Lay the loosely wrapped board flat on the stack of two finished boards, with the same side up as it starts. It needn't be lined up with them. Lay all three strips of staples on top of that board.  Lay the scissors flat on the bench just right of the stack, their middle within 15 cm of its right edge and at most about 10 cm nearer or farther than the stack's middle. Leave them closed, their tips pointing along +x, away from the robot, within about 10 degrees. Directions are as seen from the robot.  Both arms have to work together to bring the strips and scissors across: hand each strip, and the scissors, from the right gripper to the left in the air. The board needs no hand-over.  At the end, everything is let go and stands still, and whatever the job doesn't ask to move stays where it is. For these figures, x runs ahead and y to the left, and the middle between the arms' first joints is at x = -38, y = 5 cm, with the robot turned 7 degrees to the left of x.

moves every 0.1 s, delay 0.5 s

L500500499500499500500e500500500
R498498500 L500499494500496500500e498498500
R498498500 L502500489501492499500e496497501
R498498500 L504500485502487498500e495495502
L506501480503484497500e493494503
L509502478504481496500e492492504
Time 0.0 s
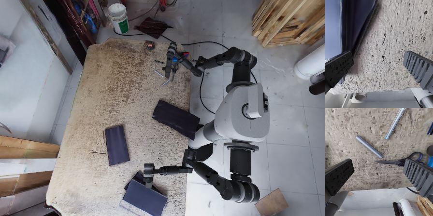C572 R512826441499600502517498598080e579808437 L476830224500600501517499599080e544807240

L512503478505477495500e492491505
L516505478505475494500e492491506
L521507479506474493500e492490507
L525509483507472492500e491488509
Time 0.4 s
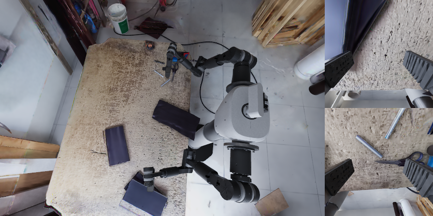C572 R512826441499600502517498598080e579808437 L479832217503600504499496600080e544806241

L528510488508471490500e491487510
L531511495509470489500e490486510
L533512501510470488500e490485512
L536512509511470487500e490484512
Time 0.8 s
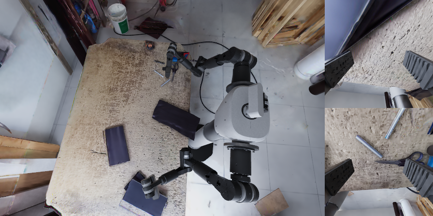C572 R512826441499600502517498598080e579808437 L487835208509599513461491592080e541802244

L536511517511471485500e490483513
L536510524513472484500e489482513
L535507532514473484500e489481514
L533504538514475483500e490481514
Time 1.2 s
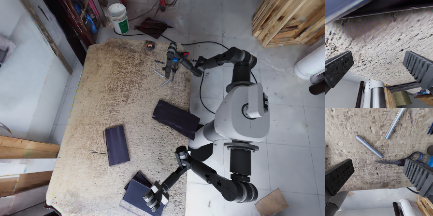C572 R512826441499600502517498598080e579808437 L502841204516594531423492563080e538797248

L531501543515477482500e490480514
L528498546515479482500e491480513
L524495549515481483500e491479514
L522492550515484484500e492480513
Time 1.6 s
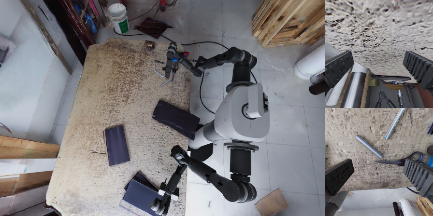C572 R512826441499600502517498598080e579808437 L519846214520581555403507524080e534790254

L518488549514486484500e492480512
L515486546514488485500e493481511
L512485543513489487500e493483509
L509485538511491488500e494484508
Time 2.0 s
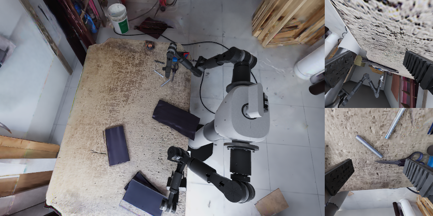C572 R512826441499600502517498598080e579808437 L533846233519562577406533496080e531782260

L506485532510494490500e495486507
L504487526508495493500e496489505
L502490518506496495500e497492503
L500494510504498497500e498495501
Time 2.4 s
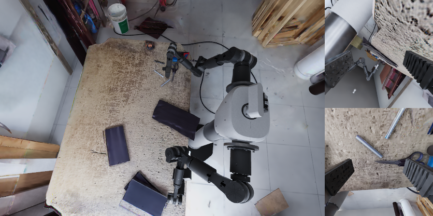C572 R512826441499600502517498598080e579808437 L541841253515541590418557488080e528775264

L499497503e499497500
L498498500
L498499500
L498499500
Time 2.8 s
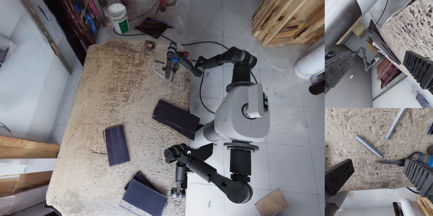C572 R512826441499600502517498598080e579808437 L544836264512528595428568489080e527771267

L498499500
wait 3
L502502501e500500500
L509507504501498496500e500503498
L518513508502496491500e500508494
L526518513502495487500e501511492
L533520518503493484500e501514489
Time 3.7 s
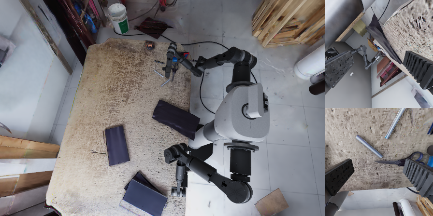C572 R512826441499600502517498598080e579808437 L544835265512526596428569490080e526771267

L537520524505492483500e501517486
L538519529506491482500e501519483
L536516533507490481500e501520481
L500500500500500500500
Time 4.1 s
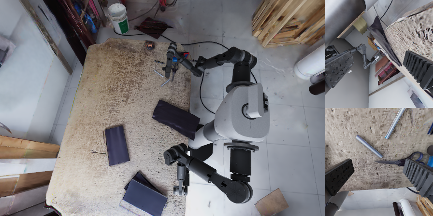C572 R512826441499600502517498598080e579808437 L551840269510523597437577488080e526772265

L500500500500500500500
L507500506503498497500
L503499500
hold
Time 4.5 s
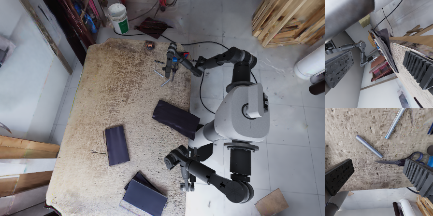C572 R512826441499600502517498598080e579808437 L564844277505516599450586489079e527777262

hold
hold
L504498500
L507495500
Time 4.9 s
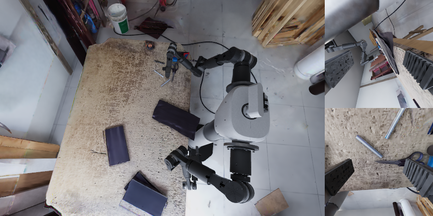C572 R512826441499600502517498598080e579808437 L563843276505515599450586490080e527778262

L508495500e492496492
L508495501e489495489
L505494500
L507495500
L505497500e494498494
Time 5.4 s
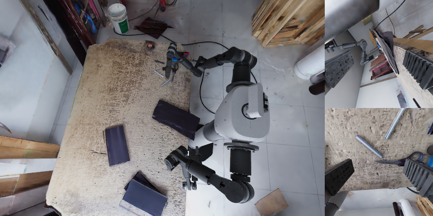C572 R512826441499600502517498598080e579808437 L563843276505515599450586489080e526778261

Le493497493
L498500500
hold
hold
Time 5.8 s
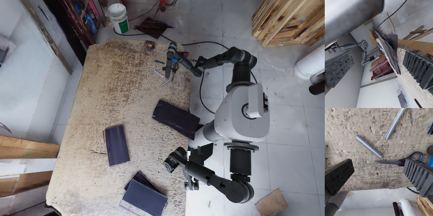C572 R512826441499600502517498598080e579808437 L567840276505515599450586489080e524777259

hold
hold
L503502504501499498500e500502498
L511508515503497493500e502508494
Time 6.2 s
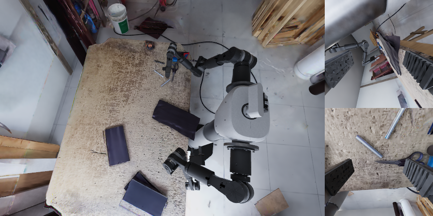C572 R512826441499600502517498598080e579808437 L568840276505515599450586490080e523776258

L518514529505494487500e504515490
L521516542507490482500e506521485
L518517550508488480500e508525481
L510517551508487480500e509527478
L500516548507486482500e510526478
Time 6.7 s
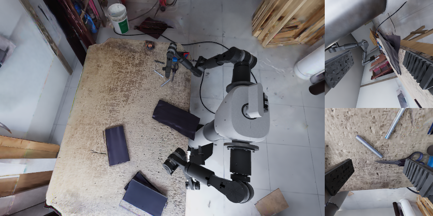C572 R512826441499600502517498598080e579808437 L569841279504513599454588490080e524778256

L492515541506487486500e510523479
L489513530504490490500e508518482
L491509516502493494500e505511489
L496504505501497497500e503505496
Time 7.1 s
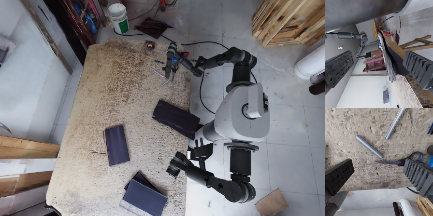C572 R512826441499600502517498598080e579808437 L577848300491503600483598495080e526786250

hold
hold
hold
hold
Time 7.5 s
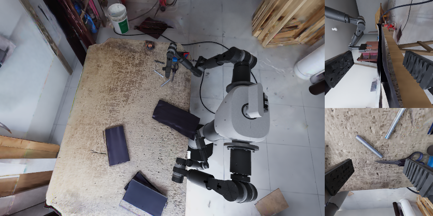C572 R512826441499600502517498598080e579808437 L573853313476500597499600500080e529794244

L499500505
L498500511
L497499513
L497499512
L497499512
L497499512
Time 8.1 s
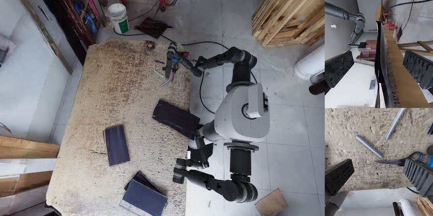C572 R512826441499600502517498598080e579808437 L573854314476500597501600500080e530794243

L496499512e498499498
L496500512e498500497
L496500512
L497499512
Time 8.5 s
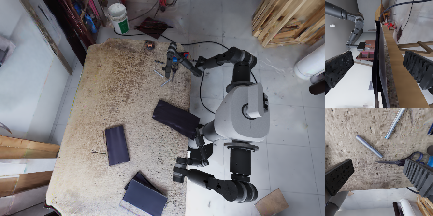C572 R512826441499600502517498598080e579808437 L573854318476500597501600500080e530794245

L497499512
L497499512
L497499512
L497500513e499501497
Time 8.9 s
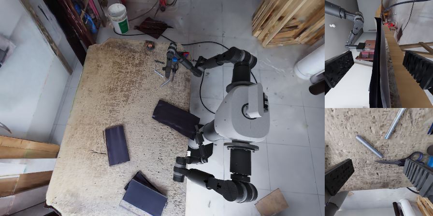C572 R512826441499600502517498598080e579808437 L571854324476500597501600500080e529793246

L497499513e499501496
L495500511
L496500511
L497499512
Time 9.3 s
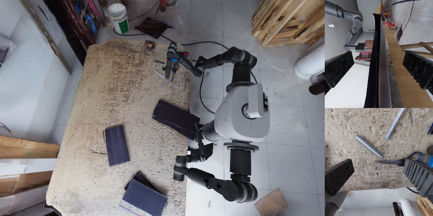C572 R512826441499600502517498598080e579808437 L570854329476500597501600500080e529792247

L497499512
L497499512e499501497
L498499508e499503494
L498500501500499500460
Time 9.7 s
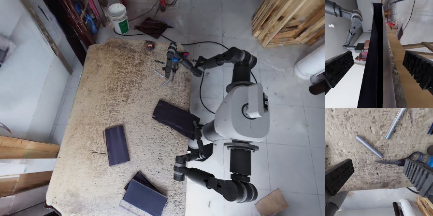C572 R512826441499600502517498598080e579808437 L568854334476500597501600500080e529792248

L499500500500500501460
L500500500500500500460
L500500500500500500460
L500500500500500500469
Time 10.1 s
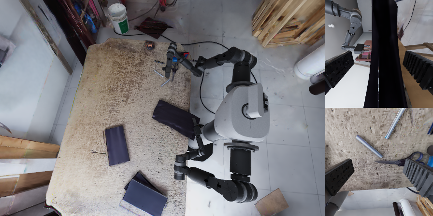C572 R512826441499600502517498598080e579808437 L567854339476500597501600501080e529792248

L500500500500500500483
L500500500500500501483
L500500500500500501483
L500495500
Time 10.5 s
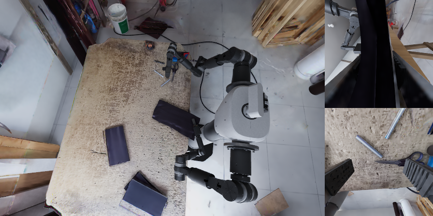C572 R512826441499600502517498598080e579808437 L567854339476500597501600500017e529792248

L500490500
L501489500
L499488500
L499488500e493496493
L499488501e493497492
